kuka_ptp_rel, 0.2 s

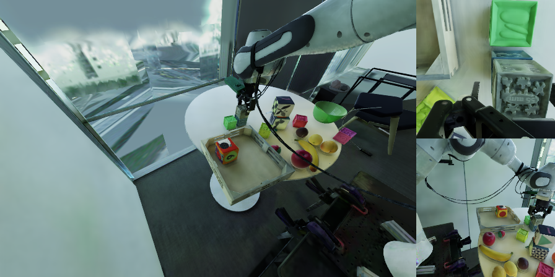R joints 10 47 -18 -79 18 123 97, 733 -48 92, 0 0 -100, 97 -23 0, 80. Camera 311 446 516, 59 -37 -72, -54 -84 -1

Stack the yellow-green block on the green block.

PTP_REL {A1 0.02, A2 -0.04, A3 0.01, A4 -0.05, A5 -0.02, A6 0.00, A7 0.03}
GRIP(80.2)
